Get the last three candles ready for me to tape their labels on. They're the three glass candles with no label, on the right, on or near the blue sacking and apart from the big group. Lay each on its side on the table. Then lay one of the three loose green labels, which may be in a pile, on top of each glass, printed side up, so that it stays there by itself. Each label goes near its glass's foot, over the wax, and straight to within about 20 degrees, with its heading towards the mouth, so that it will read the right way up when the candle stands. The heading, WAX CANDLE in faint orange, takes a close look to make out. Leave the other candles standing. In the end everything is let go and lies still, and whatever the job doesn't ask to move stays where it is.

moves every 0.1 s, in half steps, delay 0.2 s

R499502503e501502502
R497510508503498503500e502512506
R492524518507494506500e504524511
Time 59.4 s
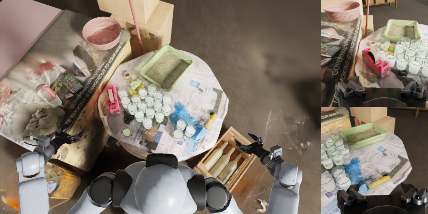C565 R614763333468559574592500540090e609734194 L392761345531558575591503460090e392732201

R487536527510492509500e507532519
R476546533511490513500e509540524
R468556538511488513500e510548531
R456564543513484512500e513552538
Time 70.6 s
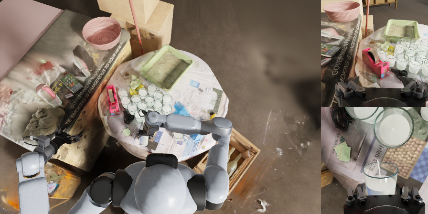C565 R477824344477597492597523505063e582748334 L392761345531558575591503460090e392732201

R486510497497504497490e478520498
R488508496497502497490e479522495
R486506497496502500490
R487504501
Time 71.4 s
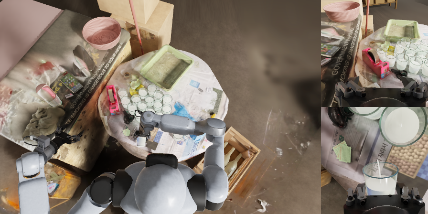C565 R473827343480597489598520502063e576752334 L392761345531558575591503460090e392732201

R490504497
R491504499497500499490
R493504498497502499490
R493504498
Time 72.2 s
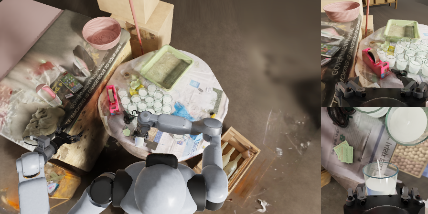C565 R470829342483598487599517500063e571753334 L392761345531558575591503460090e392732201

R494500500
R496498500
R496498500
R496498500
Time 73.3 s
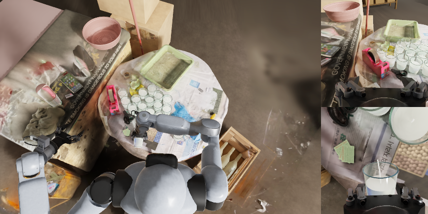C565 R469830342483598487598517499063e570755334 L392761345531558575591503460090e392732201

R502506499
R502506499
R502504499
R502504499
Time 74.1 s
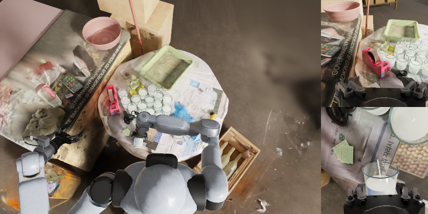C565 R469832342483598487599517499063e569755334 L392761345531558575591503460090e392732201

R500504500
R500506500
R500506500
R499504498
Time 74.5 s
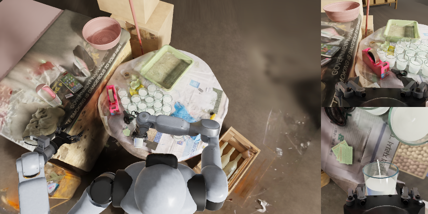C565 R469833342483598487599517499063e569756334 L392761345531558575591503460090e392732201

R499504498
R500504500
R500504500
R500504500
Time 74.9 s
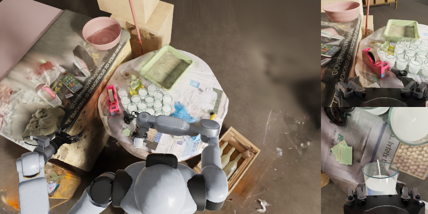C565 R469833342483598487599517499063e569756333 L392761345531558575591503460090e392732201

R500500500
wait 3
R500500500500500500518
R500500500500500500518
R500500500500500500514
hold
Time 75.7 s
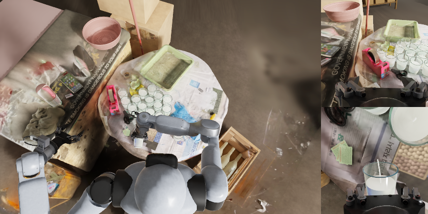C565 R468833342483598487598517499076e569756333 L392761345531558575591503460090e392732201

hold
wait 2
R506472504
R512442508
R531424520512498504500
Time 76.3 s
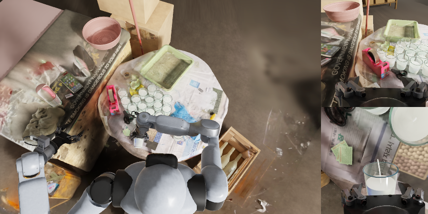C565 R469832342483598486599517499079e571754334 L392761345531558575591503460090e392732201

R551424521524496508500
R560434517533494509510
R556444513536490510510
R549454505535490508507
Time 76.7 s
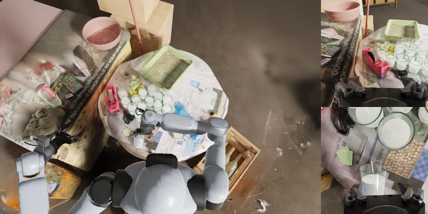C565 R478817347479598501598521504082e582748333 L392761345531558575591503460090e392732201

R542462503535492508500e570458481
R537466501535490508500e567456480
R543466505536490505500
R539470500536492505500
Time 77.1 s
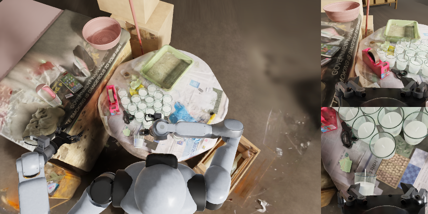C565 R487808350473593526596523516089e597742329 L392761345531558575591503460090e392732201

R534474500536494505500
R530476495534492504500
R530478495534492504500e545486467
R531478497534494504500
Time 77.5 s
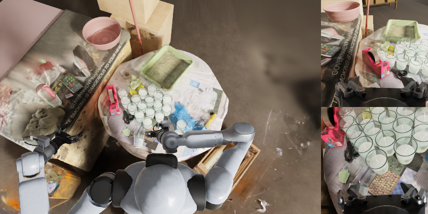C565 R495801352468581550594520527089e608739322 L392761345531558575591503460090e392732201

R533480498533494502500
R531482497533494502500
R530484495533496502500
R530486495533498502500
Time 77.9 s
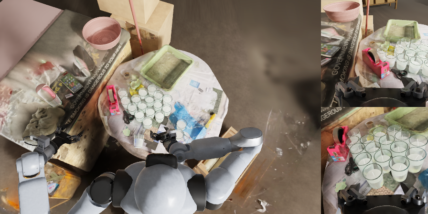C565 R501795354463562569592514536089e616738315 L392761345531558575591503460090e392732201

R528488495534498500500
R531490497534498500500
R532492500532498500500e527520449
R530496501527500498500e524520450
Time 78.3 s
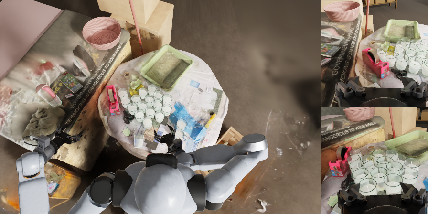C565 R506789355461539583591505541089e622740308 L392761345531558575591503460090e392732201

R526498501525500499500
R515502501513500499500
R510512498
hold
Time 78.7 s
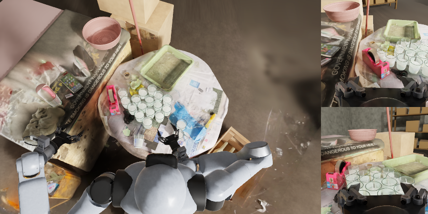C565 R511788355460525588591497542089e625742301 L392761345531558575591503460090e392732201

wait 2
R517516500e509498484
R555554494501504502500e528494451
R603596477501506502500e545488416
R627620451e551474399
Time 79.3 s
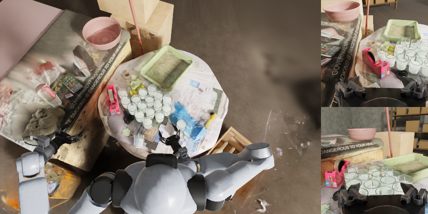C565 R513789355460523589591498542089e627741297 L392761345531558575591503460090e392732201

R622610433497500493500e543466406
R585574442497496493500e526472439
R539534472e511486474
R509508495
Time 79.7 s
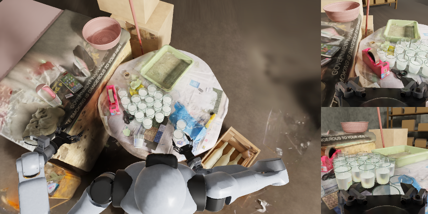C565 R537810344460524589591497542089e635737280 L392761345531558575591503460090e392732201

hold
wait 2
R498510507
R495520515
R493522516
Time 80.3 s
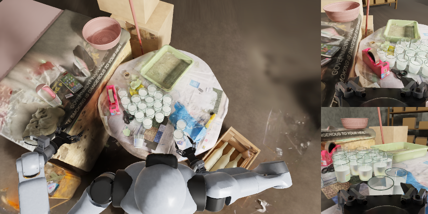C565 R538812344460524588591497542089e636736279 L392761345531558575591503460090e392732201

R493520516
R496522517
R494524517
R494524517e492522501
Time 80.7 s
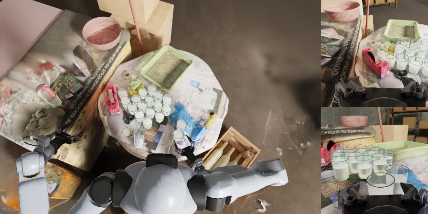C565 R536816347460524588591497542089e634740281 L392761345531558575591503460090e392732201

R494524517e492522497
R497520514
R495518515
R493522516
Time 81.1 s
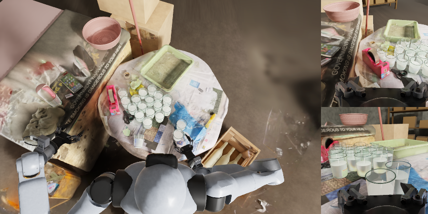C565 R535820350460524588591497542089e633743283 L392761345531558575591503460090e392732201

R492522518
R493518516
R495514515e495516491
R494510513e498516488
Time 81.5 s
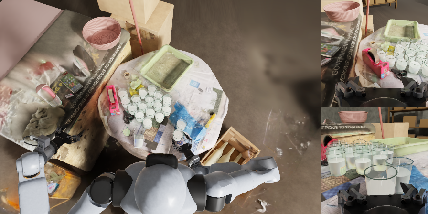C565 R534824353460524588591497542089e631746284 L392761345531558575591503460090e392732201

R500508506500502500461
R499504503500500500461
R500502500500500500472
R500500500500500500488
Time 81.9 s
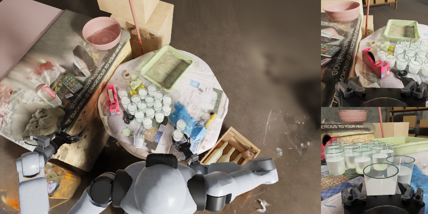C565 R533826355460524588591497542063e630748283 L392761345531558575591503460090e392732201

R501500502500500500487
R501500502500500500487
R499486496
R495472491498500501490
R471456498487502505490
R452450510478502509490
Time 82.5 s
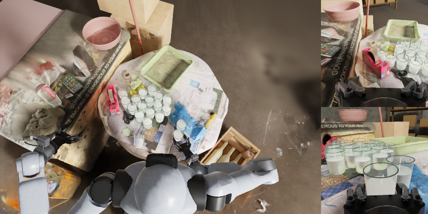C565 R533825354460525588591497542063e631747283 L392761345531558575591503460090e392732201

R444442515475502512490
R453452518471504513490
R455456517471504513490
R458458518472504511490
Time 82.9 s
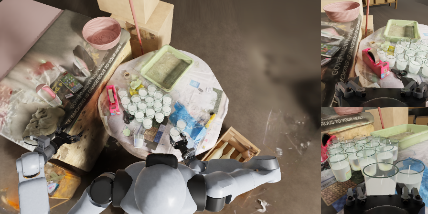C565 R525818355461542582592511538063e632743286 L392761345531558575591503460090e392732201

R459460516470506512490
R461460515470506512490
R463462516471506509490
R466464517473508508490
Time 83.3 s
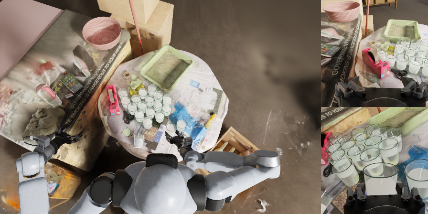C565 R518814358462559571593526527063e630740292 L392761345531558575591503460090e392732201

R468466517473510508490
R470470516472510506490
R473470519472510506490
R474470521472510506490
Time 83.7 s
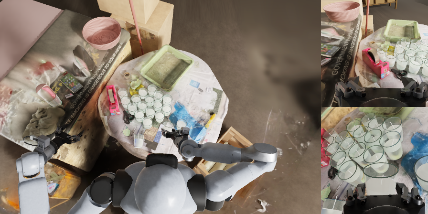C565 R513810359464572559593535515063e627740298 L392761345531558575591503460090e392732201

R479474519478510504490
R481478518482508503490
R489488511490504502490
R496488512
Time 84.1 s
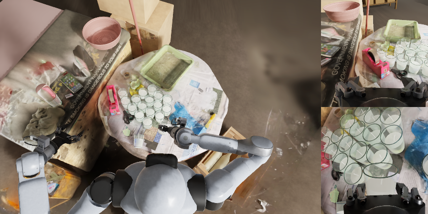C565 R509807361465583544592539498063e623739307 L392761345531558575591503460090e392732201

R499496503
R499496503
R499496503
R499496503
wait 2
R496512501496504500490e491510505
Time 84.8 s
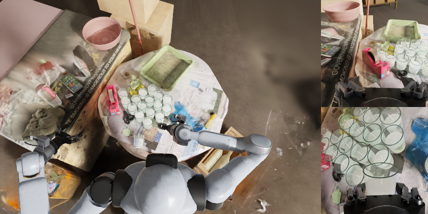C565 R508805362465583544592540498063e621740309 L392761345531558575591503460090e392732201

R488548502478514498490e466536524
R471590492456528498490e434566540
R453608473442534499490e409586542
R439602447435532499490e401590532
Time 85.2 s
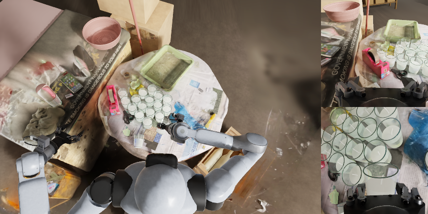C565 R505815361470590533591537482063e613746312 L392761345531558575591503460090e392732201

R437578436439528498490e407578521
R452544452459516499490e435550510
R480518482485506499490e475520501
R499506498
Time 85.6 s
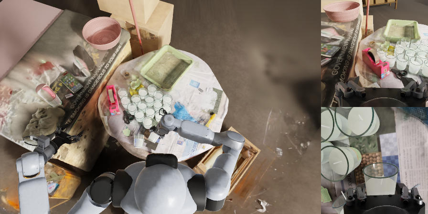C565 R493830349475597500586522454063e598760318 L392761345531558575591503460090e392732201

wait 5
R500504500
R500506500
R500506500
hold
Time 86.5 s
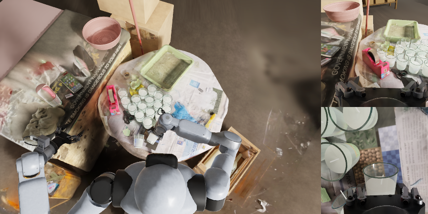C565 R493831349475597499585522453063e596762318 L392761345531558575591503460090e392732201

R498504501
R497504499
R497504499
hold
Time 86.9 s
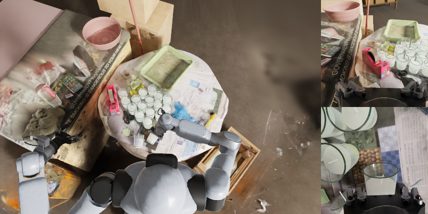C565 R493832349475597499585521452063e596762318 L392761345531558575591503460090e392732201

R498502501
R497504499
R497504499
R497504499
R498504501
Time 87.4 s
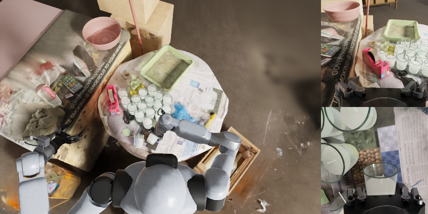C565 R493833349475597499585521452063e596762318 L392761345531558575591503460090e392732201

R498504501
R498504501
R499506498
R500500500
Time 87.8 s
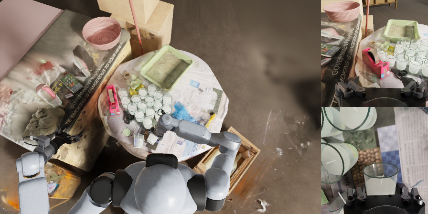C565 R493833349475597499585522453063e596762318 L392761345531558575591503460090e392732201

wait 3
R500500500500500500518
R500500500500500500518
R500500500500500500514
hold
hold
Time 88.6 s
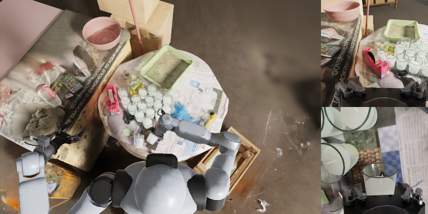C565 R493833349475597499585522453080e596762318 L392761345531558575591503460090e392732201

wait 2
R508472499
R515444501
R531426503510494505500
R544424496520486507500
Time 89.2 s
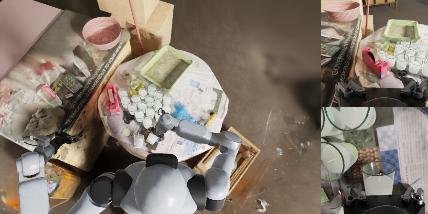C565 R494828349475597498585521453080e599760317 L392761345531558575591503460090e392732201

R543438490527480509510
R534450489530478512510
R533462485530478510507
R529466487531478509500
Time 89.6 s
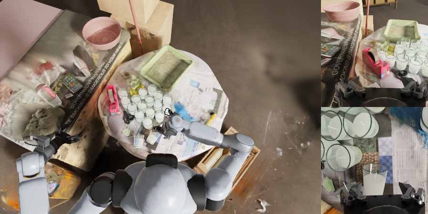C565 R503815349468594512589534469087e611753311 L392761345531558575591503460090e392732201

R524470484531480507500
R526474484530480506500
R522474485530478506500
R524476484530480506500
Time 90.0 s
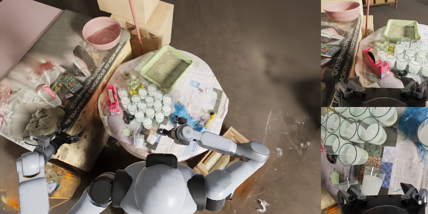C565 R509808348460587529590544492089e624747298 L392761345531558575591503460090e392732201

R522478485531482503500
R521480483530484501500
R520480484530482501500
R520482484530482501500
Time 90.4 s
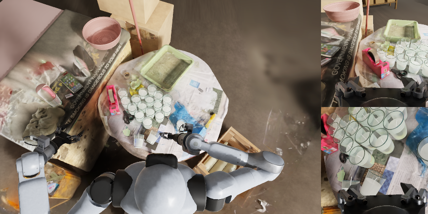C565 R514803347453577544588545516089e633739284 L392761345531558575591503460090e392732201

R518486486528486500500
R516488485524488501500
R508494488511494502500
R505504492
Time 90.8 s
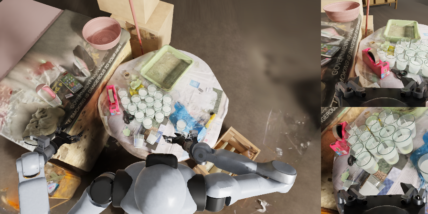C565 R517798345447565554585540536089e638732274 L392761345531558575591503460090e392732201

R499500498
hold
R504502509502502499500e500502500
R517504534509506501500e500502496
R536508565520510503500e500504489
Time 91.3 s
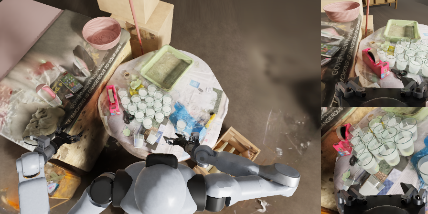C565 R518799345447565554585539536089e639730271 L392761345531558575591503460090e392732201

R557516585530512501500e502506482
R573522590535510497500e500506478
R580524579539504496500e501504476
R581526561542498492500e501504474
